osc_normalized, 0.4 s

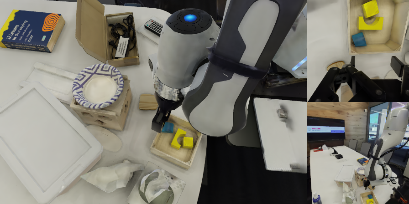R 374 212 109, 7 9 -99, 36 93 11, 71. Camera 385 441 679, 4 -44 -90, -100 -7 -1

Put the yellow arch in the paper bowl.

[-0.146, 0.115, -0.093, -0.143, 0.040, -0.069, -0.62]
